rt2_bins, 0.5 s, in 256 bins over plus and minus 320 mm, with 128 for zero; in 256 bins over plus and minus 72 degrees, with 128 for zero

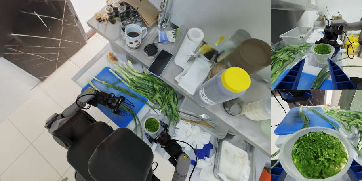R 253 -59 39, 16 94 -29, 99 -17 0, 102. L 234 106 140, 29 -95 -10, -96 -29 0, 57. Camera 139 -13 1014, 24 19 -95, 63 -78 0

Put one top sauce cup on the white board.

0 127 119 131 128 128 128 0 128 136 134 130 129 132 114
